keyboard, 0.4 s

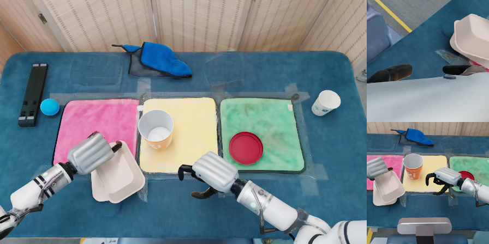R 1 697 120, -67 67 -32, -61 -25 75, 42, tips -5 96 126, -15 132 145, -20 83 87, -35 85 76, -54 85 73. L -262 741 232, -3 96 26, 82 -13 56, 88, tips 5 76 142, 16 154 148, 23 82 86, 33 89 71, 50 88 64. Camera 850, -2 91 41, 100 2 0

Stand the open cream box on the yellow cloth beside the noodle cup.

R> a20 r41 w23 k26 e5 j19 x2 L> d28 r41 w18 i1 q11 l28 x44
